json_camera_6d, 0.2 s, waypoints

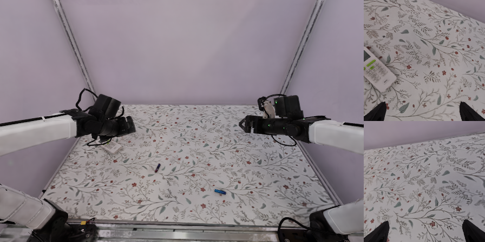R 289 17 727, -32 -1 95, 94 9 32, 91. L -247 39 729, 9 13 99, 95 -30 -5, 91. Camera 653, -2 -76 -65
{"right": {"position": [0.289, 0.017, 0.727], "rotation": [0.088, -0.996, 0.020, 0.943, 0.090, 0.320], "gripper": 0.091}, "left": {"position": [-0.247, 0.039, 0.729], "rotation": [-0.288, -0.946, 0.147, 0.954, -0.297, -0.049], "gripper": 0.091}}

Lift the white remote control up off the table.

{"right": {"position": [0.289, 0.017, 0.727], "rotation": [0.088, -0.996, 0.020, 0.943, 0.090, 0.320], "gripper": 0.091}, "left": {"position": [-0.288, 0.044, 0.770], "rotation": [-0.504, -0.789, 0.351, 0.863, -0.467, 0.191], "gripper": 0.091}}
